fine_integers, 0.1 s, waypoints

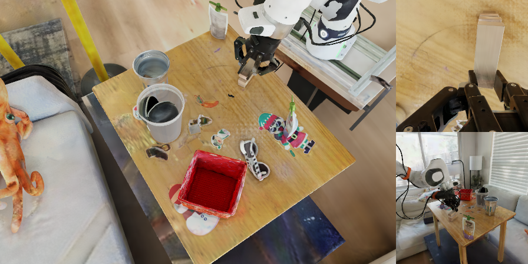R 516 8 60, 22 -14 -97, -25 95 -19, 27. Camera 985 340 775, -30 -35 -89, -75 66 -1
51558,804,5972,-3960,29042,-2467,2660

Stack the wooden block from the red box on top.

51293,866,5987,-4037,29123,-2526,2
